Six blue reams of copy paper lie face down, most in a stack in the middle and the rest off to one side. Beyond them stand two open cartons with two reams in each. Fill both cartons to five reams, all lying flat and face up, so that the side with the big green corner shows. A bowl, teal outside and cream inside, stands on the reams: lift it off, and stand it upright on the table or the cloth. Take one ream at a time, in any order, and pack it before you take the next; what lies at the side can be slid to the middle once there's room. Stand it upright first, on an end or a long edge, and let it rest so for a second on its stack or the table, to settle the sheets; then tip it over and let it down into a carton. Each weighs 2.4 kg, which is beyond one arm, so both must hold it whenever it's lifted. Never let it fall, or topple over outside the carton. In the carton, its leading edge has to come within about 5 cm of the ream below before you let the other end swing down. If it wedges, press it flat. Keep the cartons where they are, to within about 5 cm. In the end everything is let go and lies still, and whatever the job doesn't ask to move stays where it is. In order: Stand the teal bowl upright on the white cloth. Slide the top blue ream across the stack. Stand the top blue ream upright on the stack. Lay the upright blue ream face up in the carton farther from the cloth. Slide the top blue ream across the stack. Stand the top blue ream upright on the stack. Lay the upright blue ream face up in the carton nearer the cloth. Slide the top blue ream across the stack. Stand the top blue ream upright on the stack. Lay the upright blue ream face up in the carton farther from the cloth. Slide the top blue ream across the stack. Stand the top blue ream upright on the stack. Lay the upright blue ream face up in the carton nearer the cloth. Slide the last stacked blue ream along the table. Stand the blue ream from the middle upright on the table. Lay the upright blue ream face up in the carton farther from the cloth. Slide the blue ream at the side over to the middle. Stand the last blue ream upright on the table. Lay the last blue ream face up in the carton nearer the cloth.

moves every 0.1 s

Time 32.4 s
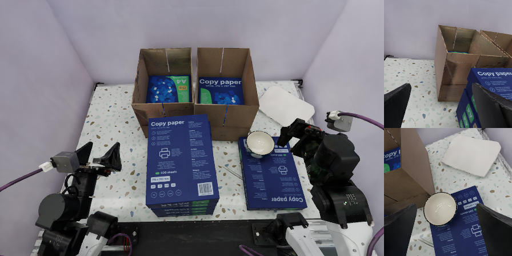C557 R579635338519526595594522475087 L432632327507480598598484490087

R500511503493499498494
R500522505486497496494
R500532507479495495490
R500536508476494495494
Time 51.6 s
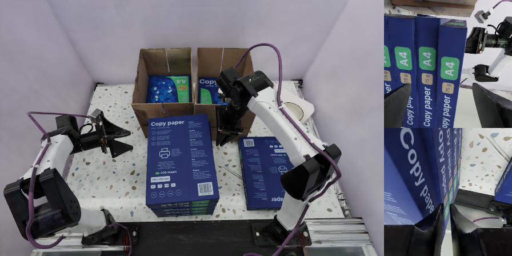C557 R520655337471596500596529501012 L444655343589518541516402508087

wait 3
R496501501502500501500
R491501501503500503500
R484500503503499505500
R478499504504499506500
R475497505503499508500
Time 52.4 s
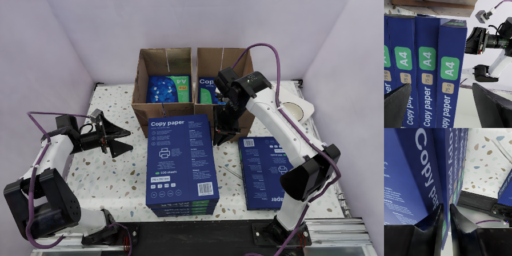C557 R516654337468595502595532502012 L444655343589518541516402508087

R474496507504500510500
R474494509504500511500
R468492511505499514500
R460490512505499516500
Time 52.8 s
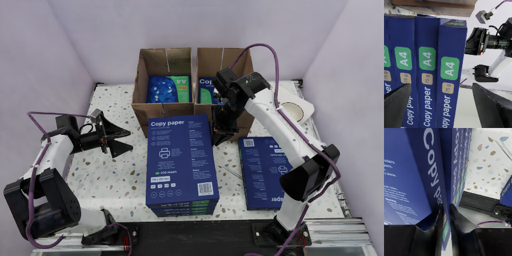C557 R515654337467594502594533502011 L444655343589518541516402508087

R452488514505498518500
R448488514505498518500
R446489514504498517500
R447490511503498516500
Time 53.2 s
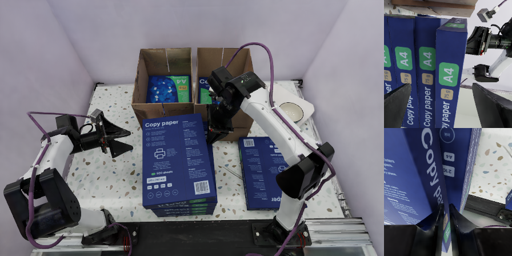C557 R510654339464593503593536504010 L444655343589519541517402508087

R450490509502499515500
R453490508501499514500
R454490506501499513500
R455490505501499513500
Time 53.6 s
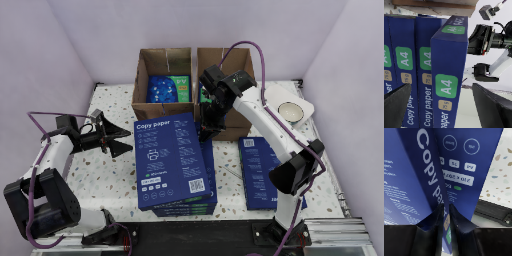C557 R504653341462592503592538504010 L444656343589519541517402509087

R456492503500499512500
R457492502500499511500
R457493501500499511500
R463494499499499510500
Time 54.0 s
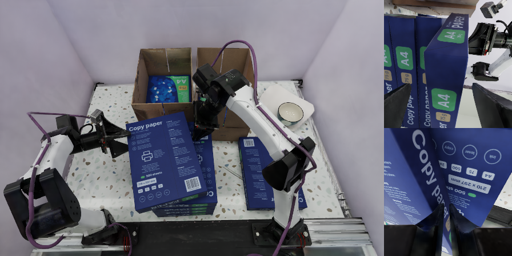C557 R499653342460592504592540504010 L444656343589519541517402509087

R471494497499499509500
R488497495498499504500
R500500492498500501500
R505502491497500499500
R512503490497500498500
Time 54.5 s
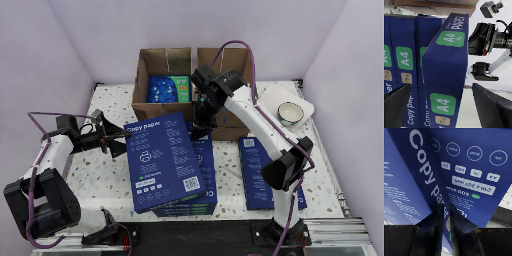C557 R498654342460592503592540503011 L444656343589519541517402509087

R517503489497500496500
R521503489498500495500
R521499490499500496500
R522498492500500496500
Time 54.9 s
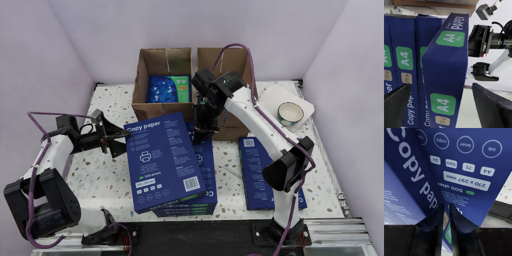C557 R500655339463593499593537501011 L444656343589519541517402509087

R522498495501500496500
R522500496501500495500
R521501496501500495500
R521501496501500495500
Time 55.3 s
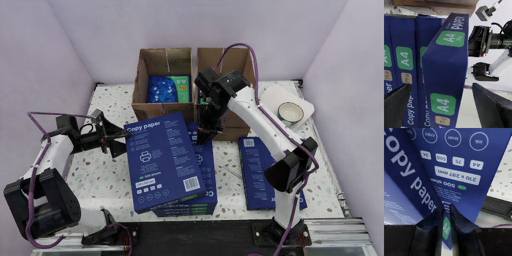C557 R503655338465594498594535500011 L444656343589519541517402509087

R519501496502500496500
R517499497502500496500
R514499497502500497500
R512499499503500498500
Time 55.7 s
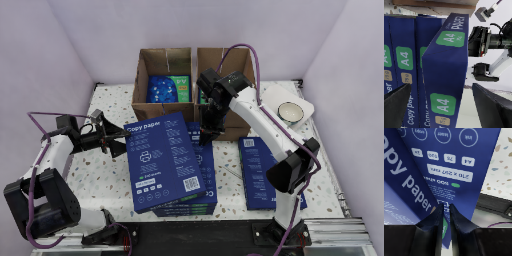C557 R505655338466594498594534500011 L444656343589519541517402509087

R511499499502500498500
R511499499503500498500
R509498501503500499500
R506499501
